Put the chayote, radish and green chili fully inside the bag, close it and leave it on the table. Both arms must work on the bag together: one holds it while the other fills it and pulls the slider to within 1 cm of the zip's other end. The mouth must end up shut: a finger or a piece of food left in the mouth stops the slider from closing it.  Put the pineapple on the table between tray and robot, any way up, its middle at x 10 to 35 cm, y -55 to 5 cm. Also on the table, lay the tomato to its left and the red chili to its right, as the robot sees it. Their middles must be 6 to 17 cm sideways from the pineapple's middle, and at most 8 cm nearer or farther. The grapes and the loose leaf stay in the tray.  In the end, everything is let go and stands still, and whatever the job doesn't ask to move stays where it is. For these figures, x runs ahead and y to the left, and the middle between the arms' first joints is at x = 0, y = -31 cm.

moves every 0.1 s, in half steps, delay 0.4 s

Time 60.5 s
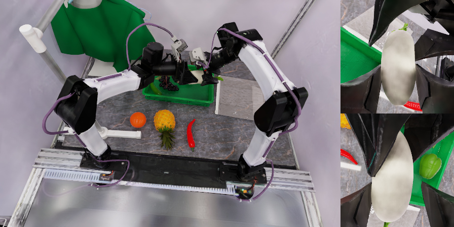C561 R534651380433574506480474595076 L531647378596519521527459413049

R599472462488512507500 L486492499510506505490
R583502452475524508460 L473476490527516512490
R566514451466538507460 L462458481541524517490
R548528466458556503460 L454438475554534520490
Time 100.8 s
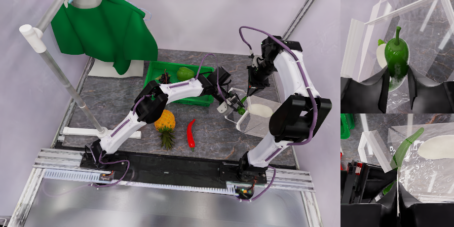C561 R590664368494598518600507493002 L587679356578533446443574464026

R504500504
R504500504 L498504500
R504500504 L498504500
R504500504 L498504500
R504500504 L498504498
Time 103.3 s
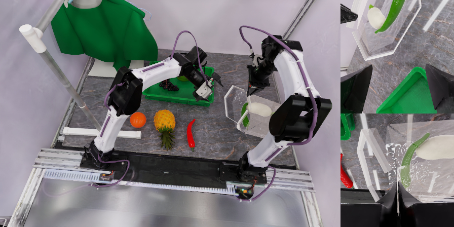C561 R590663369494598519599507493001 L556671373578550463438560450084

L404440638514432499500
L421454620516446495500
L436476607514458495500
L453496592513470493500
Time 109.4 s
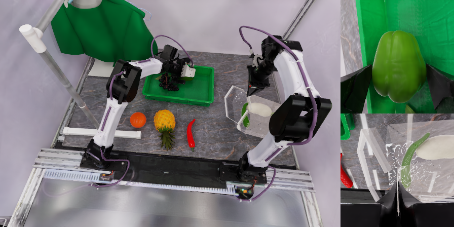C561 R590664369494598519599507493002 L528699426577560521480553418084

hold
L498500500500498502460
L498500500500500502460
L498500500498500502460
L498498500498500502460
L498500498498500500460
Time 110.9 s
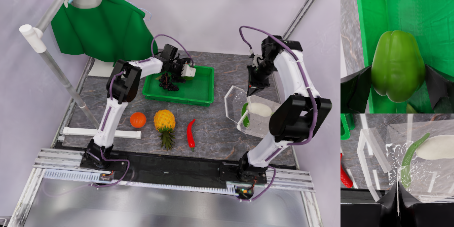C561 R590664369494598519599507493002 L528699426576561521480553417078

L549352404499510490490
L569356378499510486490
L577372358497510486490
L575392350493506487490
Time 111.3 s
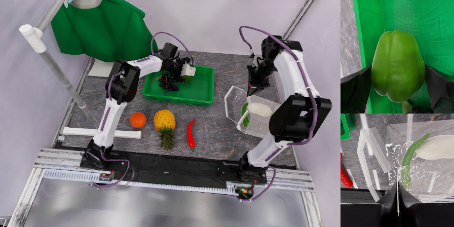C561 R590664369494598519599507493002 L527695423574564519479549415078

L569404354491504487490
L565410359491502487490
L566414361491502485490
L568416360491502485490
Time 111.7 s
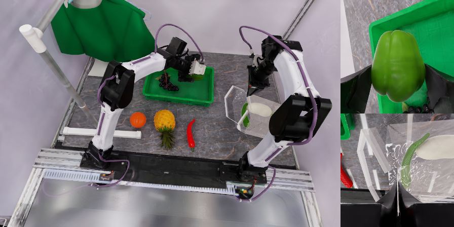C561 R590664369494598519599507493002 L538676405579560513476550417078

L562426373493502485490
L556434389493500485490
L550450416495498486490
L547458436495496486490
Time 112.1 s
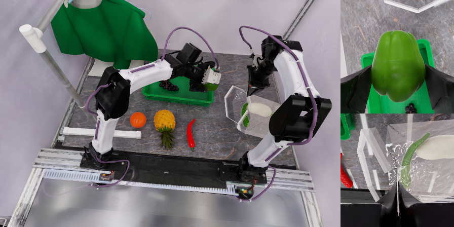C561 R590664369494598519599507493002 L550665381582557505473546415078

L539466461499496488490
L534466477501496488490
L526466494503496488490
L519466507505496488490
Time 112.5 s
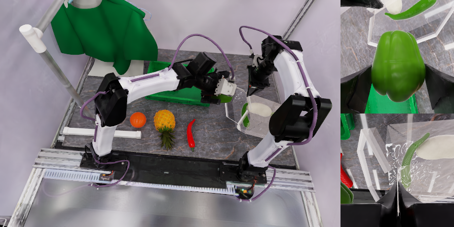C561 R590664369494598519599507493002 L560659362584555498471542414078

L517470509505496488490
L515474509505496490490
L515474509505496490490
L515474507505498490490
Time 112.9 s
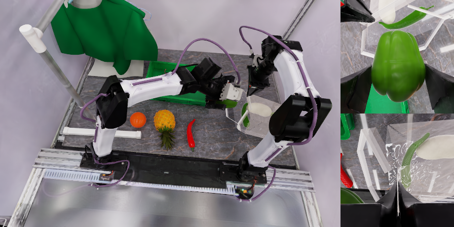C561 R590664369494598519599507493002 L563658356584554497471540413078

L513476507505498490490
L510480503503500492490
L506486502
L502492500
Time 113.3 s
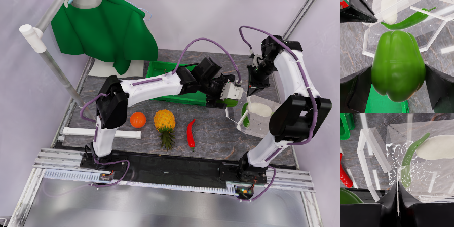C561 R590664369494598519599507493002 L564658357585553499473541413078

L500496500
hold
hold
hold
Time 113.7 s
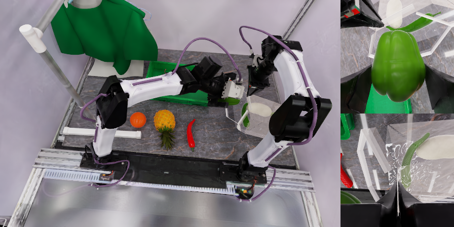C561 R590664369494598519599507493002 L566655358587550500475543413078

L502510500
L508520501
L516532503
L522546504
L528562504
L532570502
L536568499
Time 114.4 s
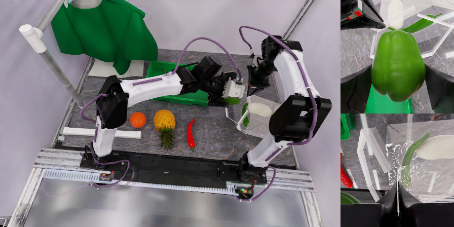C561 R590664369494598519599507493002 L566655358587549500476544414078

L540562499
L542554501502500502490
L542550501
L542550501506502502490
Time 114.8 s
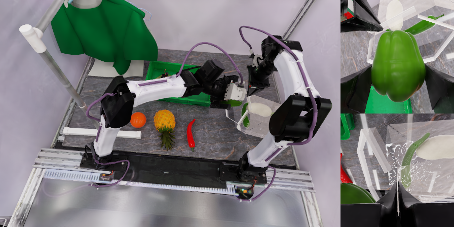C561 R590664369494598519599507493002 L570660358587549499475544414078

L542552501508502501490
L542550501510504501490
L542550499512504503490
L546542494510504501490
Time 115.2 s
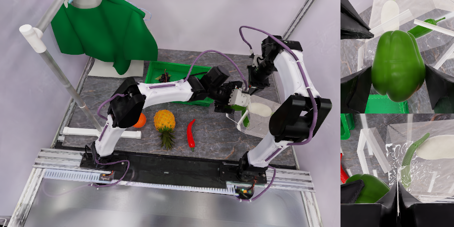C561 R590664369494598519599507493002 L576667357587549499474544414078

L550534492510504497490
L544528493508504497490
L534526499508502499490
L522522502506500500490
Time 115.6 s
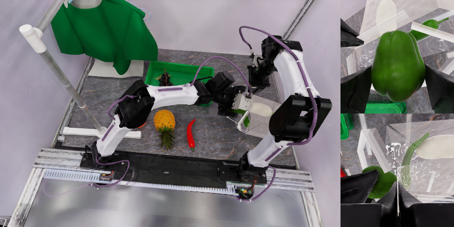C561 R591664369495598519600506493002 L581673357586551499473545415078

L512520501
L506520500
L506520500
L506520500
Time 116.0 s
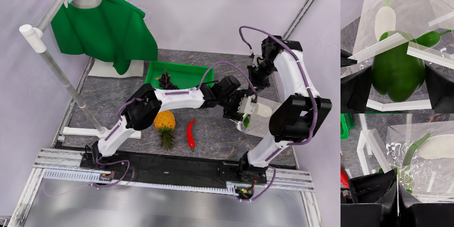C561 R591664368495598519600506493001 L587676356587549499472547416078

L504520500
L502518498
L500514496
L498512494
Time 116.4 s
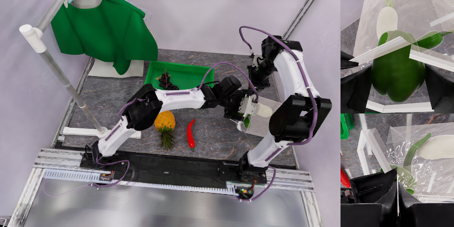C561 R591664368495598519600506493001 L588676356587549500473548416078

L498512494
L498512494
L498510494
L498510494
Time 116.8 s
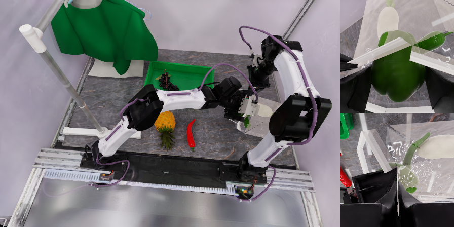C561 R591664368495598519600506493001 L589677356587549501473549417078

L498510496
L498510496
L498510496
L498510496
L498508496
L498508496
L498508496
L498508496
L498508496
L498506496
L498506496
L496506498
L498506498498502502514
L498506498498502502508
L498504498498502502507
R498500504 L498504498
R500500504
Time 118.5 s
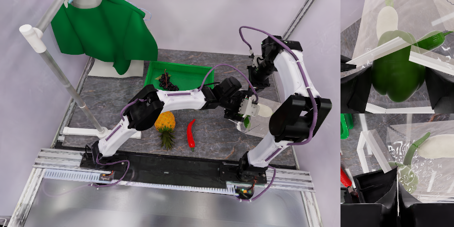C561 R590664368495598518600507493001 L589677356587549500473549417077

R500500506
R500500506
R500500506
R500500506
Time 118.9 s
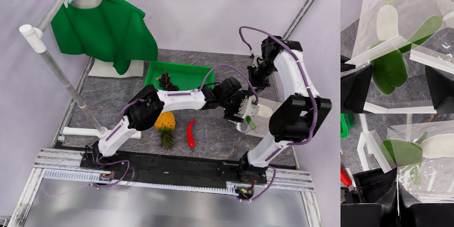C561 R590664368495598518600507493002 L589678356587549500472549418083

R500500506
R500500506 L486488499
R500500506 L472480500
R500500506 L446464498
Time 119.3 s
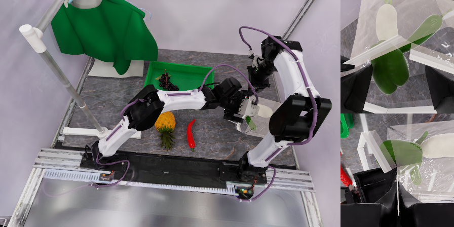C561 R590664368494598517600507493002 L588678356587550500472549417083

R502498506 L420446498502500498500
R506498506 L410430475509504483500
R508500505 L414422452515508467500
R510500503 L433432439515508457500
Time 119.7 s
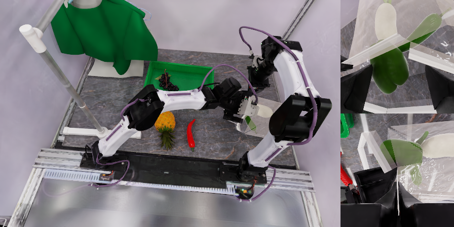C561 R590664368494598517599508493002 L587680356586551500471548417083

R510500505 L450452430509506455500
R511498509504498494498 L469468434482494469460
R510498501 L482460447460478475460
R507500483494498496499 L498410496440456477460
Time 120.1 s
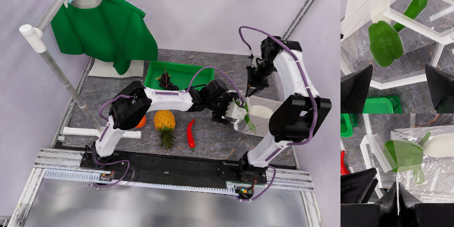C561 R589664367492598517599509492003 L573677353587549501472551419083

R505500490 L491404513421444488482
R505500492 L491410517410440499488
R503500486494498498499 L496408526408436503500
R501500484494498500500 L500404532408432503500
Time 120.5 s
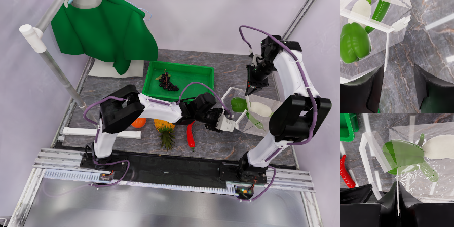C561 R589664370492598520599509493002 L567682341590544497475545414043

R499500484494498500500 L496420530406430507500
R499500486494498500500 L496434526404426509500
R499500486494498500500 L502446522402424509500
R499500488 L509458507408424507500
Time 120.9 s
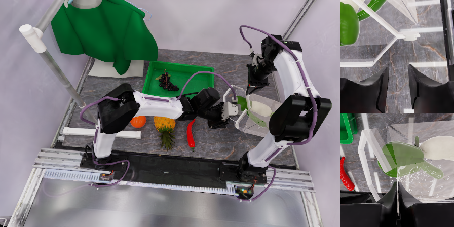C561 R590664371494597522599508492001 L568676338588548497495503400029

R499498492 L514466499414424505500
R500498496 L514466497428430500500
L518458503439436495500
L519454507451442490500
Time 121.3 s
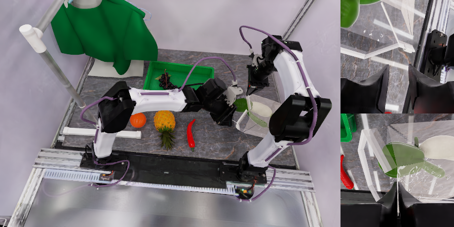C561 R590664369493598520599508493001 L568669335584554497523459412029

L515456515455446489500
L510460519459446489500
R498498504 L504464520461448489500
L499466518463450489500
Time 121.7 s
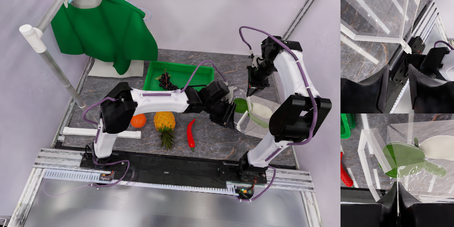C561 R590664368493598518599508493001 L569669330580560498548434443029

L502458520465450487500
L506442524475456482500
L508430529484462479500
L509424533496470476500
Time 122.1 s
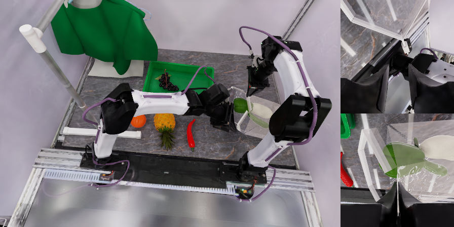C561 R590664368493598518599508493001 L569671328578563499560425471029

L509422535504476476500
L509422535510482475500
L509424535512484475500
L509426535514486477500
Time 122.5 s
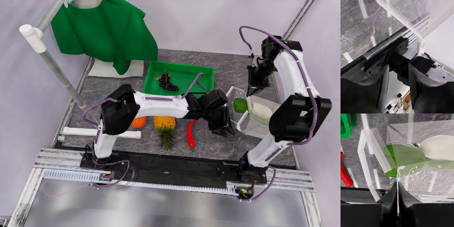C561 R590664368493598518599508493001 L568675326575566498566425494029

L507426536514486477500
L509428533514488477500
L508440527511492481500
L507466517507496487500
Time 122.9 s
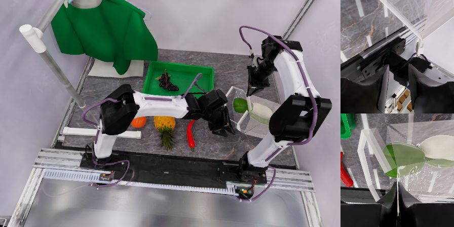C561 R590664368493598518599508493001 L568674326575566499566425498029

L505494512
L501510508
L498514506
L498514504
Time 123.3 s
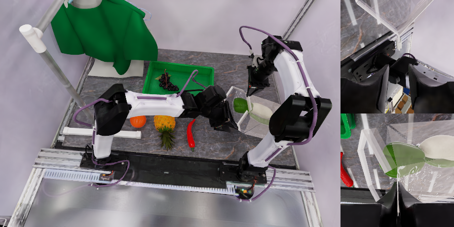C561 R590664368493598518599508493002 L569664328581558505558419497029

L498514502
L500514500
L500514498
L500514498
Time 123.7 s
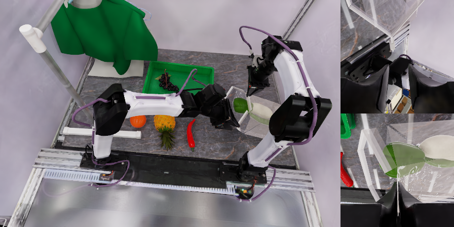C561 R590664368493598518599508493002 L570663329582556507557418496029

L500514498
L500514500
L500512500
L500510500
L498504498
L498500498
hold
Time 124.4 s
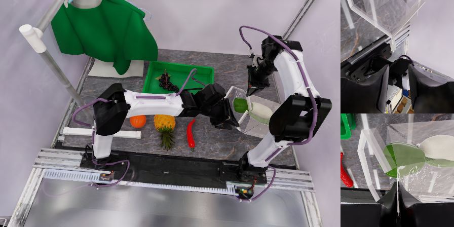C561 R590664369493598519599508493002 L570664330582557507557418496029

hold
L501502516502498502492
L503502534502496502491
L510506575506490502494
L517504613508488499500
L525496637512486497500
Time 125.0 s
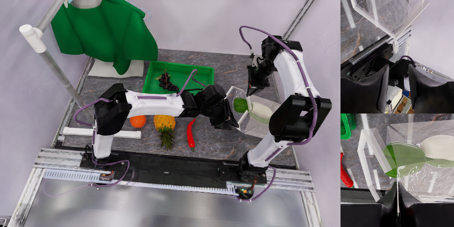C561 R590664369493598519599508493002 L570665330581558507558418497028

L525492643514488497500
L531496618512492497500
L537502593512496499500
L547516559508502499500
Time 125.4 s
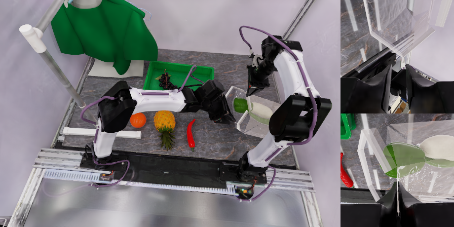C561 R590664369493598519599508493002 L570669341579560512560420500021

L555524538506504500500
L550522522504504498500
L541514515504504498500
L527496506504504498500
